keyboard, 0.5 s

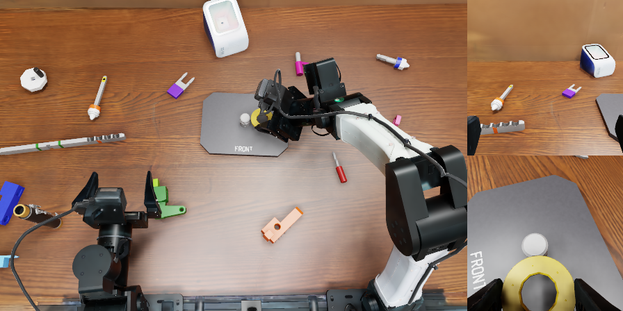R 70 827 363, -66 71 23, 32 -1 95, 51. L -209 718 190, -1 9 100, 100 1 1, 98. Camera 896, 0 95 31, 100 0 0

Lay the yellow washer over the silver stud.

R> f1 x41
